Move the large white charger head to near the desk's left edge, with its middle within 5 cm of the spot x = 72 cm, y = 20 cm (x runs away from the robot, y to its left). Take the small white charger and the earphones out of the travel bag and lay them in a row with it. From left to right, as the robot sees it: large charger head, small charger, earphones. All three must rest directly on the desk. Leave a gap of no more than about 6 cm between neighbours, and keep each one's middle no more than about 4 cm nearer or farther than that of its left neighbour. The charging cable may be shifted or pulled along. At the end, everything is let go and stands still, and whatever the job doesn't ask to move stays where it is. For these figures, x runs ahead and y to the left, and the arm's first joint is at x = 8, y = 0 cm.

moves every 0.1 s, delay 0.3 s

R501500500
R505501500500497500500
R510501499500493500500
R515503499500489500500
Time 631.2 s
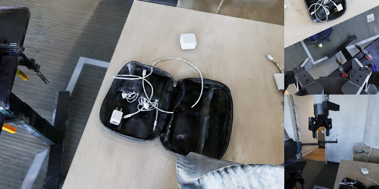C564 R455559338498600499438498422085

R520504498500485500500
R526506499501482500500
R531507499501479500500
R534509499501477500500
R537511500500474500500
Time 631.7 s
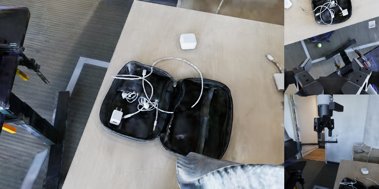C564 R463560337498600499453498412085

R541514501500472501500
R544517503500470501500
R546521504501468500500
R547524506501467500500
R548528508501466500500
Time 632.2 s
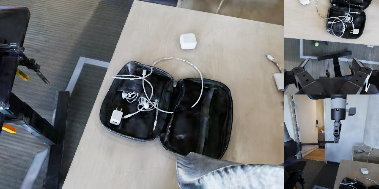C564 R481566337498600499493499400085

R549530510500466500500
R548534511501465500500
R547537513501465501500
R545540515501465501500
R543541517500466500500
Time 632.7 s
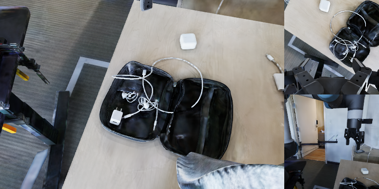C564 R503578341499600499545499411085

R541543517500466500500
R538544518500467500500
R535544519501468500500
R531543519501471500500
R527542519500473500500
